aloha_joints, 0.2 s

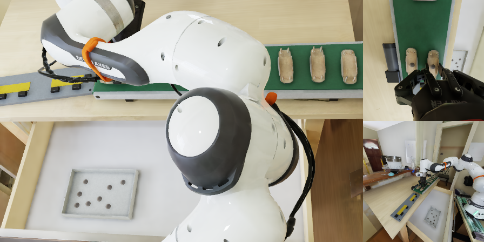R joints -66 61 86 -107 -62 102 -38, 608 0 65, -1 1 -100, -96 28 1, 32. Camera -48 -193 848, 52 6 -85, -17 -97 -17
[-1.160, 1.057, 1.494, -1.867, -1.090, 1.783, -0.665, 0.36]

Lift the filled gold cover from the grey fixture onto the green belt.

[-1.169, 1.056, 1.491, -1.883, -1.104, 1.794, -0.659, 0.17]
